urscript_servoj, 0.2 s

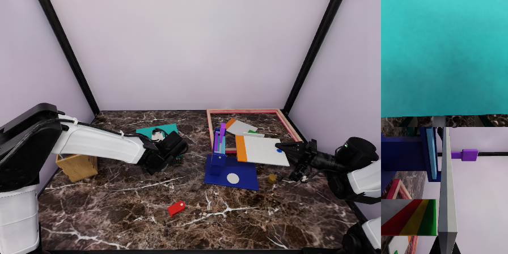R joints -7 92 13 79 -73 -90, 289 -293 167, 49 87 0, 1 -1 100, 5. L joints -53 115 69 -19 -41 -56, 350 125 52, 70 15 -69, 22 -98 2, 60. Camera -89 1 581, 76 1 -65, 0 -100 -1
servoj([-0.1290, 1.6119, 0.2345, 1.3768, -1.2730, -1.5640]) # right
rq_move(241) # right
servoj([-0.9187, 2.0099, 1.2120, -0.3348, -0.7157, -0.9741]) # left
rq_move(88) # left

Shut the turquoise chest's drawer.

rq_move(255) # right
servoj([-0.9137, 2.0181, 1.2121, -0.3430, -0.7237, -0.9730]) # left
rq_move(86) # left
